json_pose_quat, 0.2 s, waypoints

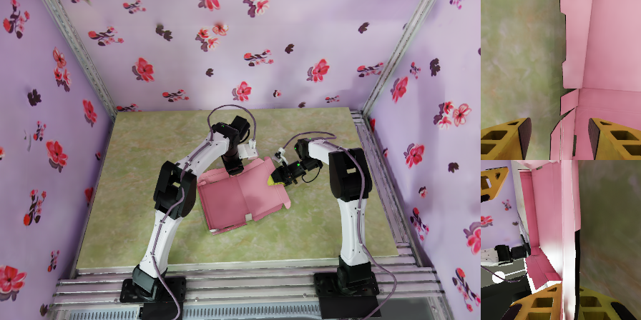R 355 -92 53, -27 86 -43, 13 -41 -90, 2. L 428 46 78, 18 -9 -98, -94 -30 -14, 45. Camera -150 43 986, 55 -2 -84, -3 -100 1
{"right": {"position": [0.355, -0.092, 0.053], "rotation": [0.528, -0.836, -0.129, 0.079], "gripper": 0.002}, "left": {"position": [0.428, 0.046, 0.078], "rotation": [0.016, -0.800, 0.592, -0.100], "gripper": 0.045}}

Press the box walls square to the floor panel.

{"right": {"rotation": [0.527, -0.836, -0.130, 0.079], "gripper": 0.000}, "left": {"position": [0.427, 0.045, 0.071], "rotation": [0.016, -0.799, 0.592, -0.102], "gripper": 0.046}}
